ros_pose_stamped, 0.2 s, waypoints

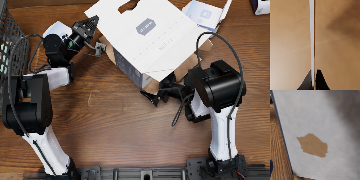R 331 -51 41, 49 85 -20, 86 -50 -3, 100. L 526 120 199, 73 -68 5, 28 23 -93, 2. Camera 9 -30 870, 33 4 -94, -7 -99 -7
right_pose: {position: {x: 0.3307, y: -0.0509, z: 0.0408}, orientation: {x: -0.675, y: -0.376, z: -0.544, w: 0.327}}
right_gripper: {position: 0.1002}
left_pose: {position: {x: 0.5259, y: 0.1200, z: 0.1985}, orientation: {x: -0.158, y: 0.670, z: -0.601, w: 0.407}}
left_gripper: {position: 0.0024}

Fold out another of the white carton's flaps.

right_pose: {position: {x: 0.3277, y: -0.0495, z: 0.0414}, orientation: {x: -0.675, y: -0.378, z: -0.541, w: 0.329}}
right_gripper: {position: 0.0999}
left_pose: {position: {x: 0.5259, y: 0.1200, z: 0.1985}, orientation: {x: -0.157, y: 0.670, z: -0.601, w: 0.406}}
left_gripper: {position: 0.0000}
